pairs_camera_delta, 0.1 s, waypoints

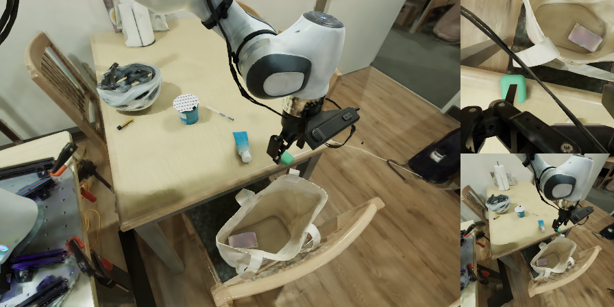R 162 3 625, 3 65 76, -81 47 -37, 88. Camera 605, 1 -63 -78

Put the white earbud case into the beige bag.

position x=+22 y=-61 z=+50 rotation rx=-3.1 ry=-4.9 rz=+0.5 grip=-1
